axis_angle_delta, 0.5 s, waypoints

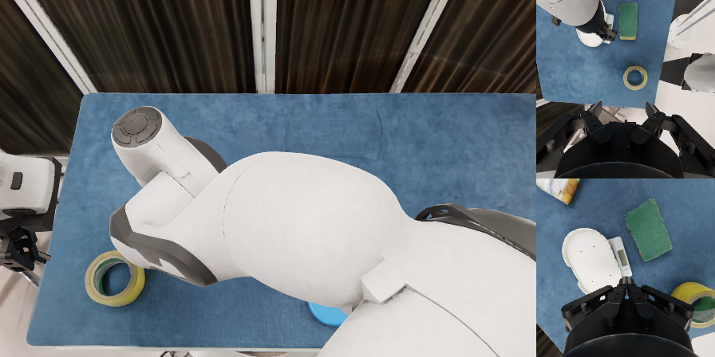R 444 161 66, -1 -2 -100, -92 38 0, 1. L 346 339 242, 0 1 -100, -100 -9 0, 85. Camera 184 -13 848, 39 1 -92, 3 -100 0

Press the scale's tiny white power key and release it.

right position: -0.4 0.4 -0.6; rotation: 0.42 -0.27 0.87 2.5; gripper: 0.0
left position: 0.0 -0.1 0.0
